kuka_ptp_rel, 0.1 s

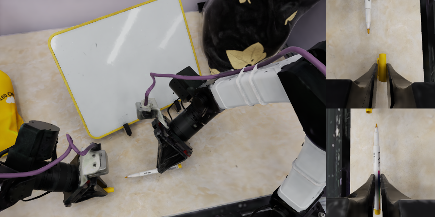R joints 28 97 47 -26 -57 -40, 178 -62 53, -29 80 -52, 87 0 -49, 9. L joints -35 73 24 -3 42 40, 152 76 44, -3 -81 -58, -100 2 3, 13. Camera -113 -7 717, 56 -12 -82, -20 -98 0

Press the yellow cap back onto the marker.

R: GRIP(0.0)
L: PTP_REL {A1 -0.22, A2 0.26, A3 -0.09, A4 0.59, A5 -0.08, A6 -0.38}
L: GRIP(0.0)
